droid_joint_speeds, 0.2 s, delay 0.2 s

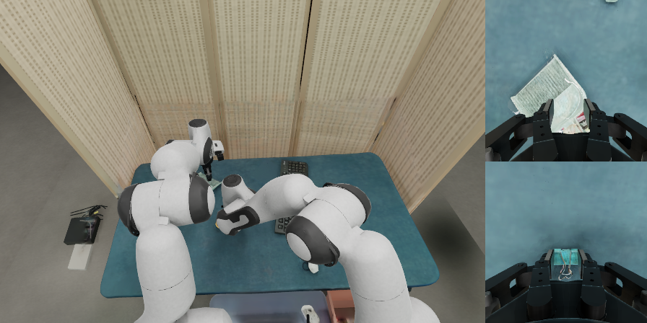R joints 35 36 6 -111 -3 147 76, 463 156 25, -3 2 -100, -98 -21 2, 29. L joints 8 31 -5 -100 5 132 27, 669 292 137, 1 2 -100, -95 -32 -2, 39. Camera -76 73 1077, 66 4 -75, 3 -100 -3

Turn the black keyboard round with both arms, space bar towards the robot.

[-0.02, -0.12, 0.01, -0.02, 0.02, -0.12, -0.01, 0.40, -0.20, 0.05, -0.06, -0.07, 0.07, 0.41, -0.16, 1.00]
